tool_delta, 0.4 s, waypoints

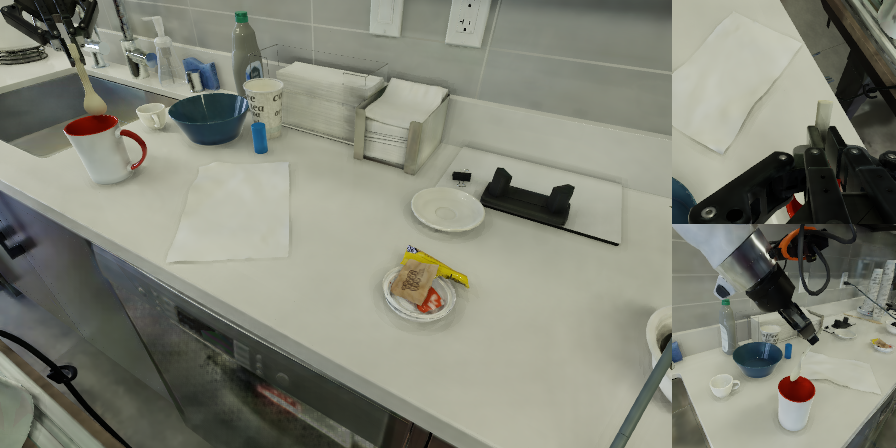R -411 170 628, 42 73 -54, -80 2 -60, 10. Camera 399, 0 63 78, 100 0 0

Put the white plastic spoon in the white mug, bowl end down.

R495518492498502500490
